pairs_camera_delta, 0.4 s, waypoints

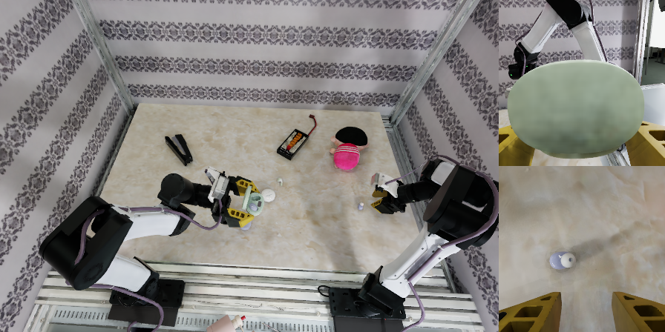R 425 115 891, -53 28 80, 36 -78 51, 34. L 8 94 641, 96 14 -23, -25 80 -55, 58. Camera 837, 1 -57 -82

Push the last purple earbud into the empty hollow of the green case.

R: position x=-9 y=+14 z=+0 rotation rx=-2.5 ry=-4.8 rz=-7.0 grip=+1 | L: position x=+0 y=-1 z=-1 rotation rx=+0.3 ry=-0.4 rz=-0.5 grip=-7
